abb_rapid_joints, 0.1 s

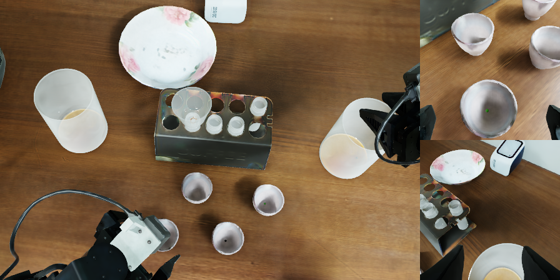R joints -31 74 55 -40 -54 -49, 324 -277 229, 67 55 -49, 61 -79 -5, 45. L joints -61 35 7 -10 -11 -10, 145 63 76, 54 -56 -62, -71 -70 1, 89. Camera 4 3 856, 38 -4 -92, 1 -100 4
T_ROB_R: MoveAbsJ [-31.1,74.0,55.5,-39.6,-54.4,-48.8], vmax, fine, tool0;
T_ROB_R: g_MoveTo 45.3;
T_ROB_L: MoveAbsJ [-60.8,35.3,6.6,-10.3,-11.3,-9.7], vmax, fine, tool0;
T_ROB_L: g_MoveTo 89.4;

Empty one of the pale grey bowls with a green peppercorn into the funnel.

T_ROB_R: g_MoveTo 46.2;
T_ROB_L: MoveAbsJ [-59.3,52.0,2.8,8.1,-9.8,-8.0], vmax, fine, tool0;
T_ROB_L: g_MoveTo 90.5;
